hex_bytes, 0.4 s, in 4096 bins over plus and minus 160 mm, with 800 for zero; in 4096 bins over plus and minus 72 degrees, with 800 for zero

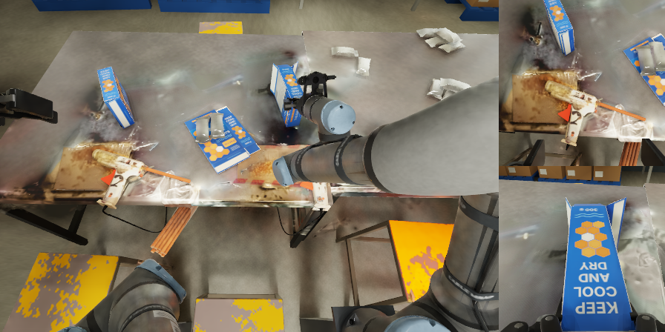R 174 621 652, -16 57 80, 98 1 20, 51. L -380 331 293, -2 89 46, 100 0 5, 87. Camera 740, 1 86 52, 100 -1 0

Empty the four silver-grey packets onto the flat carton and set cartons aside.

8008057FC8008008006F0800800800800800800000
